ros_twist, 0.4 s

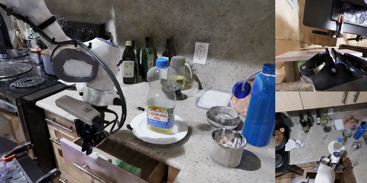R 296 -191 187, -26 7 -96, -11 99 11, 16. Camera 14 -646 624, 69 59 -42, 65 -76 0

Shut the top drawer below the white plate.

twist: {linear: {x: -0.023, y: -0.027, z: -0.025}, angular: {x: 0.26, y: -0.09, z: -0.07}}
gripper: {position: 0.015}
